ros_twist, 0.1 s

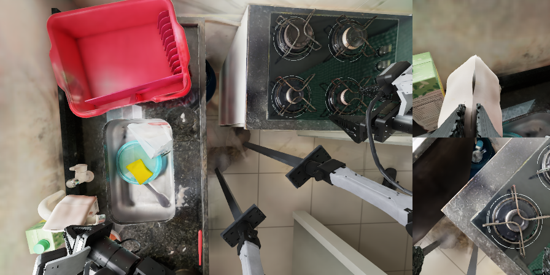R 272 -245 323, 48 0 -88, 0 -100 0, 94. L 489 462 283, 80 48 -36, 52 -86 0, 11. Camera 473 58 667, -9 0 -100, -67 -74 6

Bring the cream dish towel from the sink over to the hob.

right_twist: {linear: {x: 0.000, y: 0.000, z: 0.000}, angular: {x: 0.00, y: 0.00, z: 0.00}}
right_gripper: {position: 0.094}
left_twist: {linear: {x: -0.010, y: -0.006, z: 0.088}, angular: {x: -0.06, y: -0.01, z: -0.01}}
left_gripper: {position: 0.000}
